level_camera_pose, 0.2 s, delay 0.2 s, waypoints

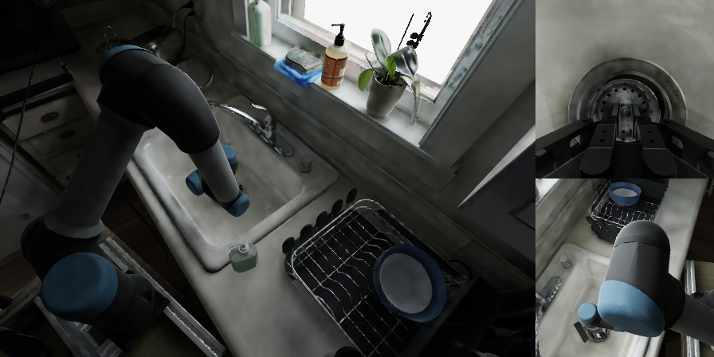R -175 945 600, -11 99 2, 99 10 13, 12. Camera 744, 0 80 60, 100 0 0
R456736400489599502599510513012

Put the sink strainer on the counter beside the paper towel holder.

R456730400489599502599511512000
